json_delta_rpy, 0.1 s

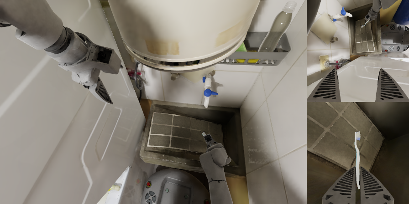R 547 -188 -58, 36 -6 -93, 56 -79 27, 10. L 476 232 585, 33 0 -94, -94 0 -33, 119. Camera 196 -46 978, 50 27 -83, 28 -95 -14

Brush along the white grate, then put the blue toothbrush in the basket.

{"right": {"position": {"x": -1.3, "y": -21.1, "z": -10.1}, "rotation": {"roll": -0.2, "pitch": 1.7, "yaw": -3.3}, "grip": 0.03}}
